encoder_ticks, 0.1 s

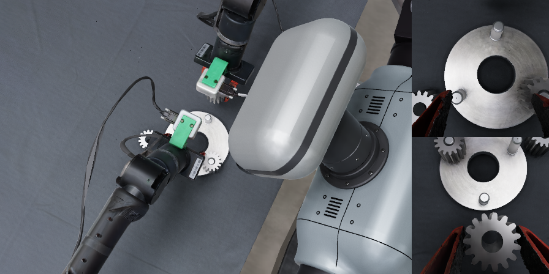R joints 16 127 -42 -25 -58 -2, 288 -134 87, 1 50 -87, 100 -3 0, 42. L joints -14 153 -56 30 63 -4, 298 -3 63, -4 -51 -86, -100 5 1, 68. Camera 143 229 1242, 10 -22 -97, -91 -43 0
2233,3494,1568,1762,1385,2024,42,1887,3789,1417,2386,2762,1998,68

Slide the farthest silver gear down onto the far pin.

2213,3513,1558,1741,1384,2027,0,1842,3789,1296,2298,2713,2104,75
